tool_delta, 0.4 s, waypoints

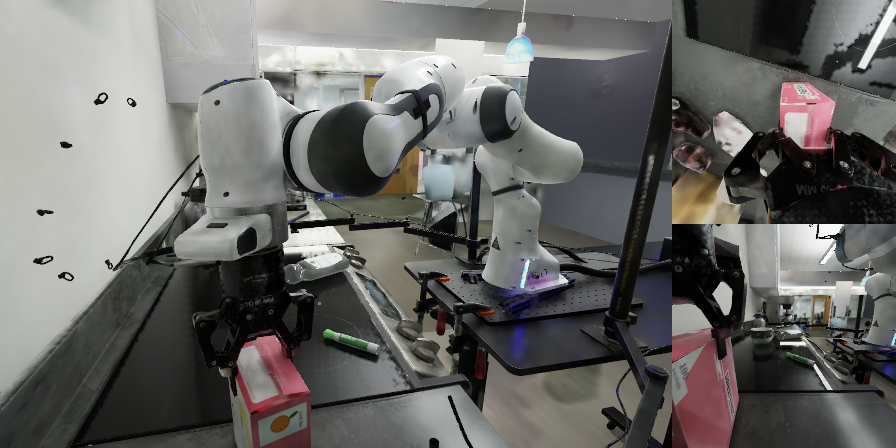R -91 296 381, 5 100 -8, 89 0 46, 63. Camera 418, 0 25 97, 100 0 0

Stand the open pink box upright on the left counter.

R500498502501500500460
